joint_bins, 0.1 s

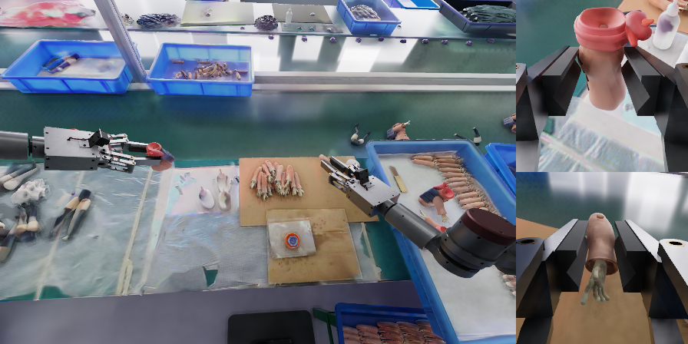R joints -61 64 31 -98 -25 52 76, 555 -145 46, 87 35 -36, 37 -93 0, 19. L joints 28 24 1 -63 17 -45 -83, 549 358 109, 35 -72 -60, -90 -44 0, 32. Camera 205 115 563, 53 -6 -85, -5 -100 4

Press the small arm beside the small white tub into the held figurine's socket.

128 128 129 127 128 128 129 0 128 128 128 128 128 128 128 0
